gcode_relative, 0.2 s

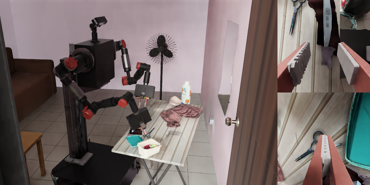R 458 -219 50, 27 24 -93, -70 -62 -37, 0. L 361 4 130, 1 -49 -87, -100 -3 1, 36. Camera 950 -1673 888, -32 88 -34, 94 35 0

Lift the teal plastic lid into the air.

T1 G91 G1 X-0.2 Y-0.5 Z-0.6 A0.0 B0.2 C-0.1 S0.0
T2 G91 G1 X0.0 Y0.0 Z0.0 A0.0 B0.0 C0.0 S36.3
